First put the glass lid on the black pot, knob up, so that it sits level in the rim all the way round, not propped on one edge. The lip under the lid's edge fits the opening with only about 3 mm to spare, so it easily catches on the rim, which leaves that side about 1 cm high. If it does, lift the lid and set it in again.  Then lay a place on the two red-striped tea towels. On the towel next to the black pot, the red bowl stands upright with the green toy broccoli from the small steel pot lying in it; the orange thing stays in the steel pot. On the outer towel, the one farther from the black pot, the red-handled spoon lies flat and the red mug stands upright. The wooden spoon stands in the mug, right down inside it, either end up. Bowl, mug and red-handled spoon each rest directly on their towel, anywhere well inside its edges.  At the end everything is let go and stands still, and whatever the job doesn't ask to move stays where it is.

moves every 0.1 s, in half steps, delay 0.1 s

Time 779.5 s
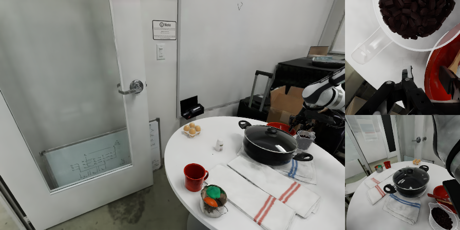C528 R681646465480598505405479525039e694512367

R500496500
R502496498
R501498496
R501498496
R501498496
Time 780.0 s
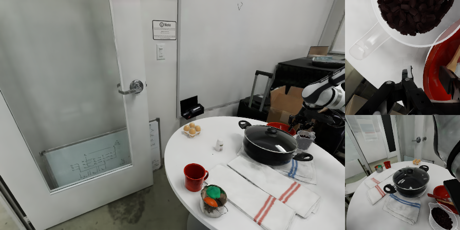C528 R681646466480598506405479524039e694513367

R501498496
R501498496
R501498496
R501498496
R501498496
R501498494
R499498494
R499498494
R499498496
R499498496
R500496498
R500498498498500500462
R500498498500500500462
R500498498500500500465
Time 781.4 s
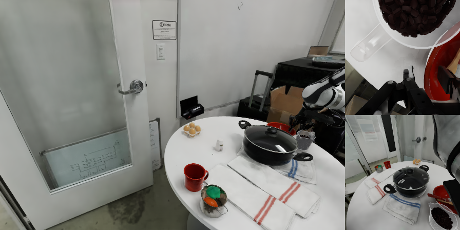C528 R681646465480598506405479524026e694513367

R500498498500500500474
R502498500500500500484
R502500500500500500493
R504504497500500498493
R504506497498500498493
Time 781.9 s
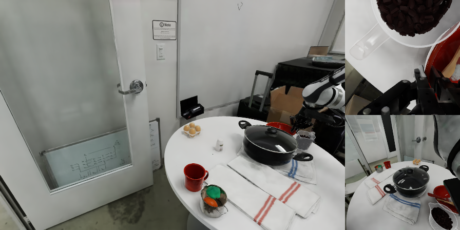C528 R681645466479598506405479524007e695512367

R504506497
R504506497
R505496503
R508486511
R508450513
R509418517
R506372513
R505340505
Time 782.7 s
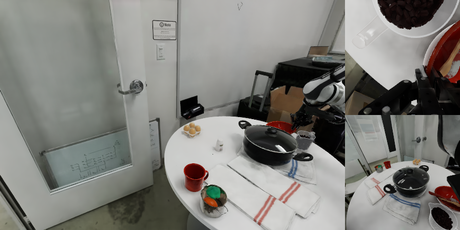C528 R682637468480598506405479524005e695506366

R501318496
R498306488
R489318469
R483334454
R466374418498498500496
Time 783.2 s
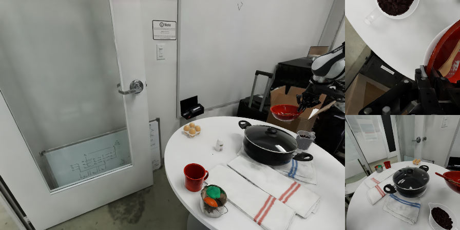C528 R682606469480598506405479524005e695485361

R450406390498496502496
R429442357498494502496
R416462338503494504496
R408474327505494503496
R407474322505494505496
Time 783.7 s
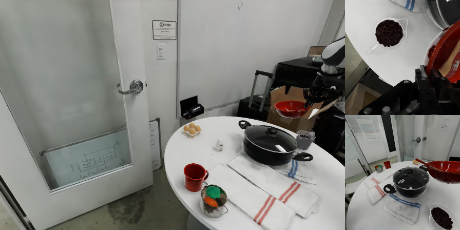C528 R671598446480598502404480520005e692465350

R411472323507494505496
R416468328507494505496
R421468332508492503496
R421468336508492503496
R422468340508492503496
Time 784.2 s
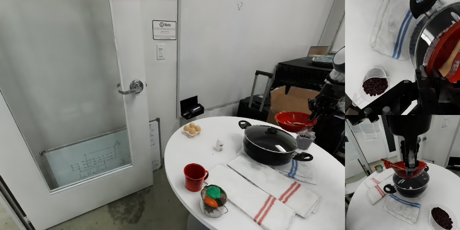C528 R654598412478598500404478516005e687451337

R422468342508492503496
R423468346510492503496
R423470349510492503496
R432482366510494503496
R438496382510494503496
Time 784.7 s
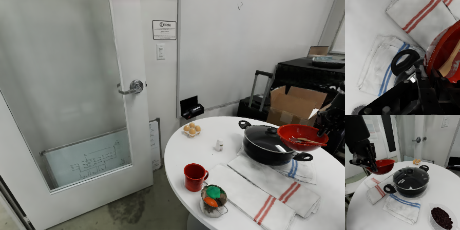C528 R638597379476597498403476511005e683443326

R454530420511496504496
R463560451509496509496
R476600491508500511496
R482636517504502516496
R483660533501504518496
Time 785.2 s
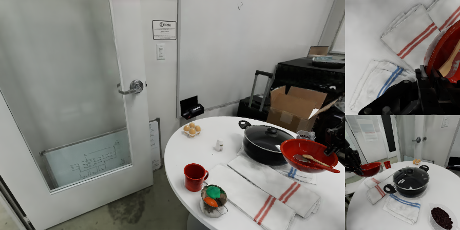C528 R635606364476597502403476505005e684451333

R474674540499506522496
R470666545499506520496
R476656544501506518496
R480626543504506512496
R482600541505506509496
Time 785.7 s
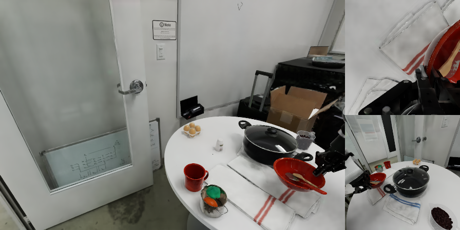C528 R634632365466594500406467506005e697479359

R485574539507504505496
R487558536507504503496
R493542533506504501496
R497532533506502499496
R498524531506502499496e491524507
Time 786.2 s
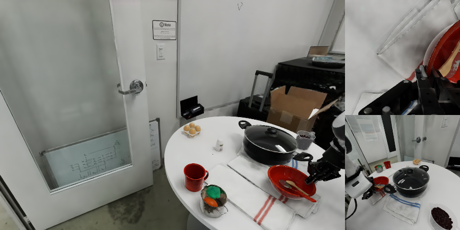C528 R632641366464593500407464508005e701493364

R500520530506502499496
R500516526506502499496
R500516524
R497514523504504497496
R498514525504506497496
